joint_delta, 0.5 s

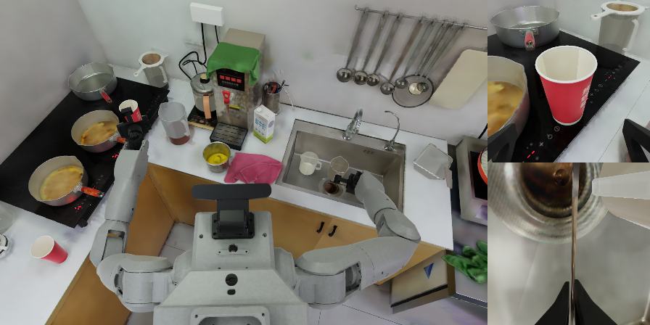R joints -37 -58 65 55 -1 -11 37, 595 -604 75, 32 -6 -95, 88 -36 32, 4. L joints 22 38 -10 -92 53 33 -37, 762 473 464, 88 35 -33, 37 -93 0, 90. Camera -164 -28 1492, 55 0 -83, -2 -100 -1

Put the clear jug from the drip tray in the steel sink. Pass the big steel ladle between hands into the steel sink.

R503534495442510527501496 L516496494520497499502501
